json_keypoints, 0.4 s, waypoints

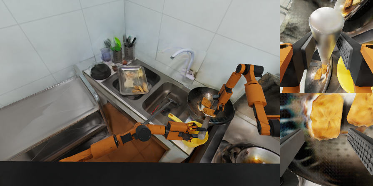R 527 -531 101, -14 -2 -99, 94 -30 -13, 66. L 313 -333 223, 4 -97 -23, -50 18 -85, 31. Base. Camera 59 0 858, 62 -3 -79, 0 -100 4
{"right": {"points": [543.9, -528.8, 220.0, 485.8, -518.2, 107.0, 567.4, -544.3, 95.6]}, "left": {"points": [308.6, -216.6, 250.5, 300.2, -328.8, 201.5, 325.7, -338.0, 245.1]}, "base": [0.0, 0.0, 0.000]}

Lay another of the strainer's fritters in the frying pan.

{"right": {"points": [539.7, -535.7, 203.0, 481.4, -523.2, 90.0, 565.3, -547.7, 78.3]}, "left": {"points": [309.5, -217.0, 251.9, 302.7, -329.9, 205.6, 325.6, -337.9, 244.6]}}
